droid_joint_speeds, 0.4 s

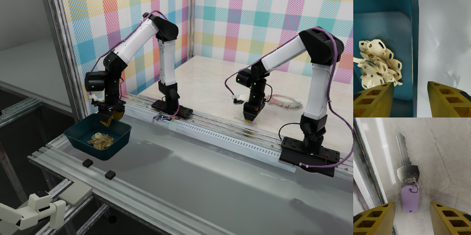R joints 69 97 53 -46 0 -16, 101 -54 17, 0 0 -100, 100 -9 0, 43. L joints 152 91 54 -42 -6 63, -277 432 57, -23 0 -97, 97 -2 -23, 42. Camera -907 -241 661, 72 42 -55, 50 -87 0

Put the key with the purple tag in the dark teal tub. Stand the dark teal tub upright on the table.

[0.00, 0.00, 0.00, 0.00, 0.00, 0.00, 0.53, 0.00, 0.01, -0.01, 0.03, 0.00, 0.00, 0.54]
